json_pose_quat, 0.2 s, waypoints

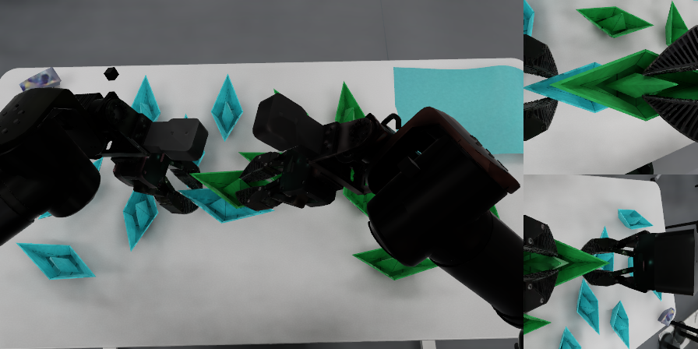R 424 33 214, 15 65 -74, 98 -21 1, 17. L 442 120 126, -8 -40 -91, -98 21 -1, 23. Camera 152 1 857, 42 1 -91, 1 -100 0
{"right": {"position": [0.424, 0.033, 0.214], "rotation": [0.221, -0.725, -0.588, -0.283], "gripper": 0.017}, "left": {"position": [0.442, 0.120, 0.126], "rotation": [0.159, 0.615, -0.761, 0.133], "gripper": 0.023}}

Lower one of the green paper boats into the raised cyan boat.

{"right": {"position": [0.426, 0.044, 0.202], "rotation": [0.223, -0.726, -0.586, -0.282], "gripper": 0.014}, "left": {"rotation": [0.159, 0.616, -0.760, 0.132], "gripper": 0.019}}
